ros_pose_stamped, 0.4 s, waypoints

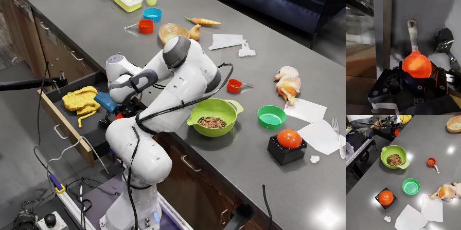R 232 467 -88, 0 -1 -100, -6 100 -1, 71. Camera -421 -673 1138, 47 56 -68, 77 -64 0
pose: {position: {x: 0.2319, y: 0.4672, z: -0.0876}, orientation: {x: 0.030, y: -1.000, z: 0.005, w: 0.002}}
gripper: {position: 0.0714}

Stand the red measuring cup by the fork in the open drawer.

pose: {position: {x: 0.2366, y: 0.4743, z: -0.1020}, orientation: {x: 0.027, y: -1.000, z: 0.003, w: 0.000}}
gripper: {position: 0.0309}
